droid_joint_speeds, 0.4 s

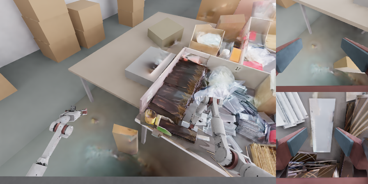R joints 130 -89 -62 -41 -18 78 97, 601 -414 20, 0 -1 -100, -90 44 0, 58. L joints -81 -88 101 -103 14 46 -19, 648 411 159, 75 3 -66, 3 -100 0, 78. Torso joints 644. Base. Camera 115 -2 955, 66 0 -75, 0 -100 0

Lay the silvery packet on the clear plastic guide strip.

[0.02, 0.01, 0.01, 0.10, -0.01, -0.07, 0.02, 0.27, 0.00, 0.00, 0.00, 0.00, 0.00, 0.00, 0.00, 0.00, 0.000, 0.000, 0.000, 0.000]
